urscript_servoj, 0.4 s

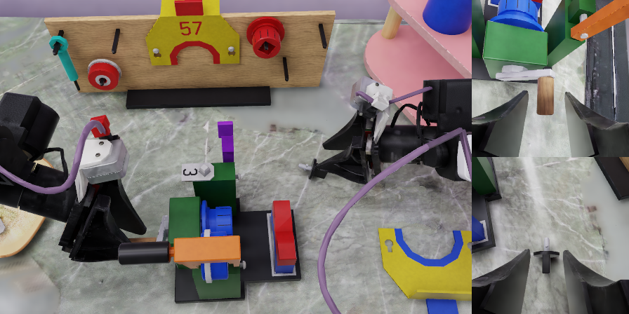R joints 1 109 55 3 -65 -47, 386 -151 72, 24 92 -32, 97 -26 0, 38. L joints -10 86 57 -57 63 63, 215 129 141, -12 -88 -45, -94 -5 35, 44. Camera 5 -10 706, 51 1 -86, 1 -100 -1
servoj([0.0233, 1.9007, 0.9682, 0.0546, -1.1430, -0.8286]) # right
rq_move(143) # right
servoj([-0.1803, 1.5032, 0.9938, -0.9953, 1.1006, 1.0931]) # left
rq_move(128) # left

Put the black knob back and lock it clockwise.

servoj([0.0344, 1.9742, 0.9207, 0.2062, -1.1410, -0.8140]) # right
rq_move(146) # right
rq_move(126) # left
